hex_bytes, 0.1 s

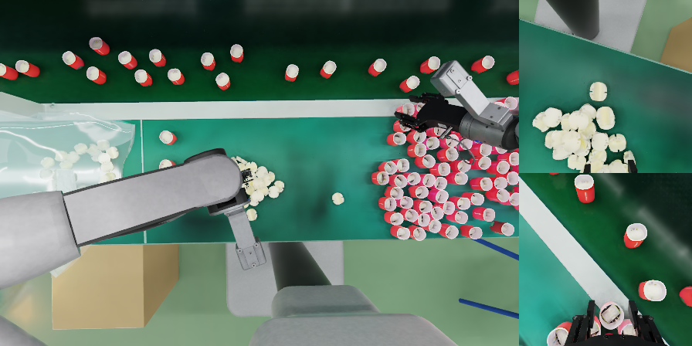R 346 688 147, -41 84 37, 67 0 74, 42. L -51 675 -18, 0 100 -1, -94 -1 -33, 47. Camera 731, 1 100 0, 100 -1 0

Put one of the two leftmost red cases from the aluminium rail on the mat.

8008008008008008006DD84174E7FC7FA805A0F51F
